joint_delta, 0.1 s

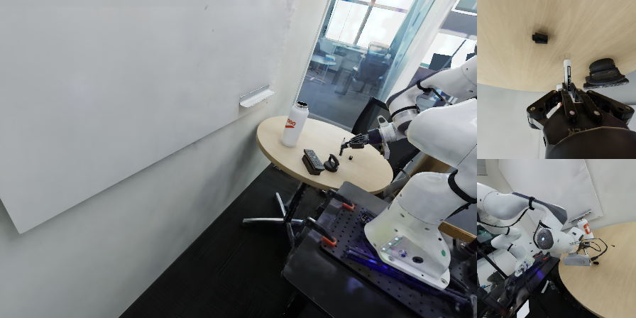R joints -103 41 28 -116 48 137 -136, 507 287 87, -20 72 -66, -97 -26 1, 16. Camera -687 171 581, 72 43 -55, 60 -77 19

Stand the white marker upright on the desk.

R446538550498599499427484
